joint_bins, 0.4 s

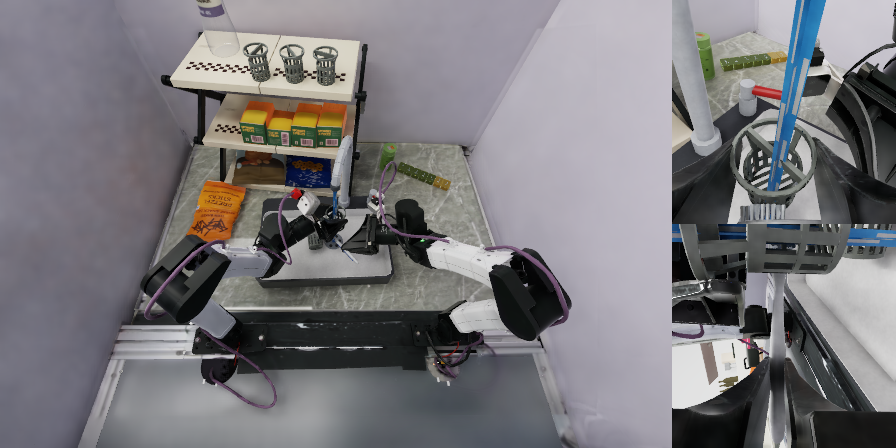R joints 29 80 32 22 -46 63, 216 -21 154, 19 94 -29, 10 -31 -94, 12. L joints -38 91 29 68 22 -10, 301 0 187, 52 -85 12, -85 -51 13, 57. Camera -131 33 864, 51 -3 -86, -3 -100 2

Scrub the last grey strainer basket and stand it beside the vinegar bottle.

127 107 110 127 127 129 0 128 128 128 128 128 128 47
